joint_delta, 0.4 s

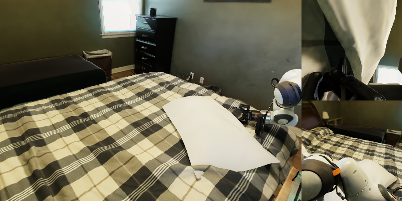R joints -43 75 -29 -78 111 86 -55, 505 -500 126, 90 37 -23, 22 8 97, 88. Camera 189 553 747, 65 -56 -51, -63 -78 6

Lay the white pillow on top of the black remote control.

R494495503490500498494500
